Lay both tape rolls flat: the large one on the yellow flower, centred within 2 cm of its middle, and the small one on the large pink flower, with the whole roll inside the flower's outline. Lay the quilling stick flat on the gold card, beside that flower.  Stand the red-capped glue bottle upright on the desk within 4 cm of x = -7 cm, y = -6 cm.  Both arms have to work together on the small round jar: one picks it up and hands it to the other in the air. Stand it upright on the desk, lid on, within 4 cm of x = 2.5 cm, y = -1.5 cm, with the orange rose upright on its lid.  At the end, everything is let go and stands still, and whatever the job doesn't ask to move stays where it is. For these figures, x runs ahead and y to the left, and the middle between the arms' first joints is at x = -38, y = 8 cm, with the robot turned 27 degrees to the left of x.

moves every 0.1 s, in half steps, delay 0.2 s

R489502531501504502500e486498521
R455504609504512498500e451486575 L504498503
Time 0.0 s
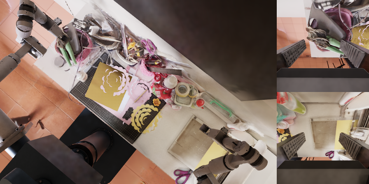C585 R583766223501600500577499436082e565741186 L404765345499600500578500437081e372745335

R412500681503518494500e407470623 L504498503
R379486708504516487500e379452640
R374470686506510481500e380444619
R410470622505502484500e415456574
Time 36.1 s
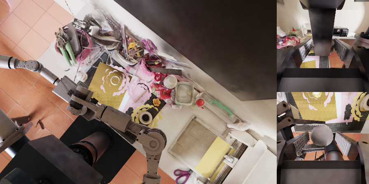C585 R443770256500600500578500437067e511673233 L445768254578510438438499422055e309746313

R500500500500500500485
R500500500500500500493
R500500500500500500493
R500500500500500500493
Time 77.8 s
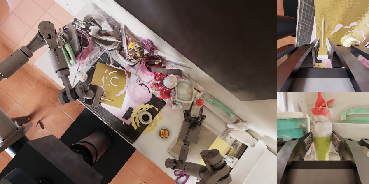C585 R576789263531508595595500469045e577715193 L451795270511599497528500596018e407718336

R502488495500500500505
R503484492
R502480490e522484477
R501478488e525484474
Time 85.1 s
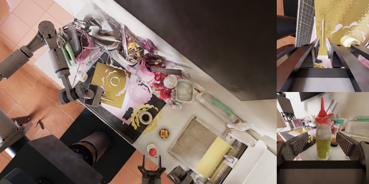C585 R515785197505508600600500495071e555758167 L451795270511599497528500596018e407719336

R501484484
R499484485
R499484485
R500488487
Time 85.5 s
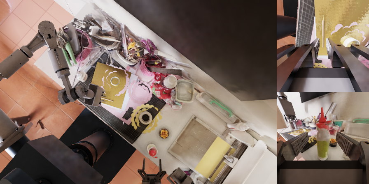C585 R515781194505508600600500495071e555758165 L451795270511599497528500596018e407719336

R500490491
R500494496e511496487
Re511496490
hold
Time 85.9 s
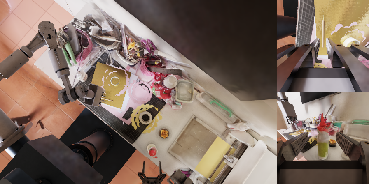C585 R515779192505508600600500495071e555759163 L451795270511599497528500596018e407719336

hold
hold
L505500502501502497500e500498500
L524500503503504494500e508494498
L547502507508506489500e519486493
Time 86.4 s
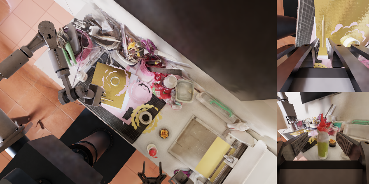C585 R515779191505508600600500495071e557758162 L452795270511599497528500596018e407718336

L570500509511508483500e528478490
L590494512515514476500e536470486
L606488512519520472500e540464481
L621482511524522467500e548458475
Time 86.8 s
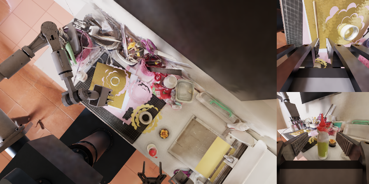C585 R515779191505508600600500495071e557758162 L464795272522598502533491594018e411715334

L633472507529528465500e552452470
L639460502532536463500e552446466
L643448493536542461500e552442461
L640438483542546460500e551438455
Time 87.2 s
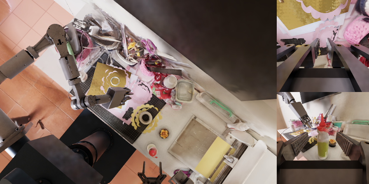C585 R515779191505508600600500495071e557758162 L492790273548587512545464582018e422706328

L635432468547552460500e550436449
L623432454551558464500e546434446
L606434444556562469500e542432442
L588442440561564470500e538432439
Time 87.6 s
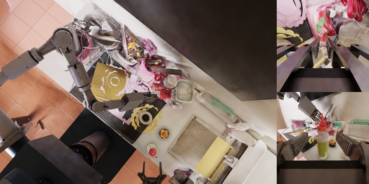C585 R515779191505508600600500495071e557758162 L523776267577563512552427544018e432693318

L572454440566564475500e534436435
L554470444569562480500e529438435
L542484455572560483500e524442433
L531498473574556486500e518446434
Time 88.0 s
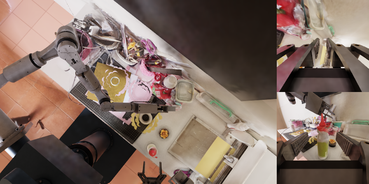C585 R515779191505508600600500495071e557758162 L541765253590543494541411480018e440679305

L523504492574552491500e513450439
L520508512573546493500e510454441
L521508532571538494500e506460443
L519506544568532496500e504466448
